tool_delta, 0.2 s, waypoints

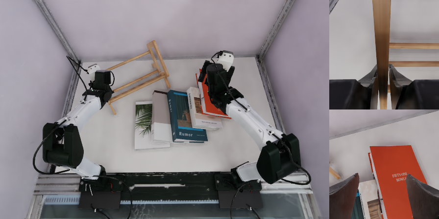R 190 706 560, 19 34 92, 97 10 -23, 69. L -343 815 557, -42 60 68, 86 2 51, 11. Camera 965, -4 88 48, 100 4 0

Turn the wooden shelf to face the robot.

R490484518490492478499 L539473535486507517489
